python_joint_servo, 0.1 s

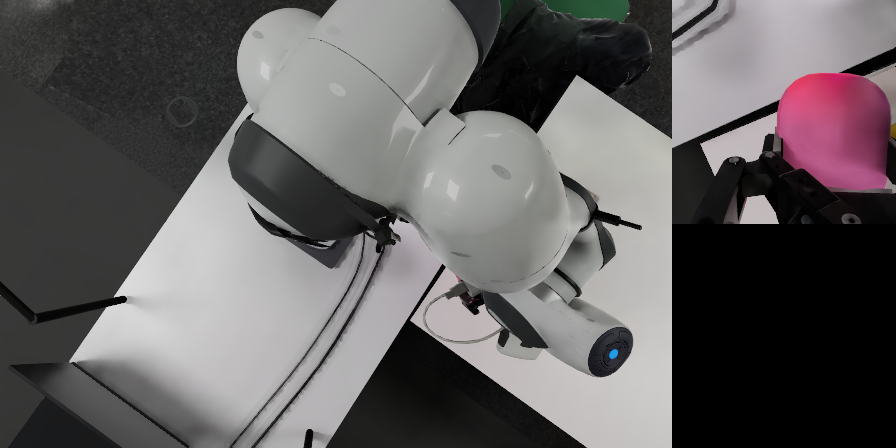R joints -60 -7 -35 -151 1 132 20, 360 -6 136, -21 10 -97, 43 90 0, 71. Camera 89 -130 954, -4 6 -100, 83 56 0
arm.servo_j([-1.042, -0.128, -0.608, -2.642, 0.021, 2.296, 0.354])
arm.gripper.move(0.071)

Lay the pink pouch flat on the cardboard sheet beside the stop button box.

arm.servo_j([-0.964, -0.037, -0.553, -2.566, 0.115, 2.259, 0.304])
arm.gripper.move(0.031)
